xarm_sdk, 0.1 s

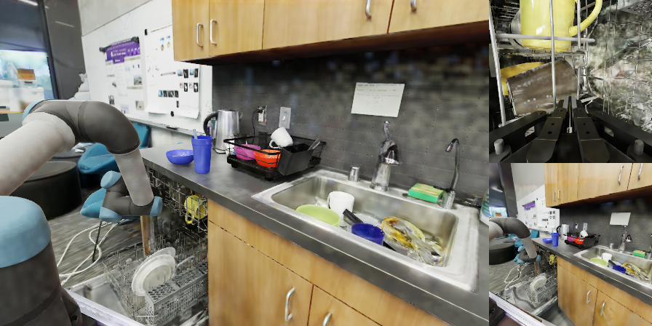R 728 310 511, 75 -33 -57, -52 24 -82, 1. Camera -139 -396 1021, 90 32 -28, 35 -94 4
arm.set_servo_cartesian([727.5, 310.4, 510.8, -124.8, 0.3, -114.2])
arm.set_gripper_position(13)

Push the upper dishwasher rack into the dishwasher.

arm.set_servo_cartesian([732.4, 306.9, 510.2, -124.9, 0.3, -114.2])
arm.set_gripper_position(0)
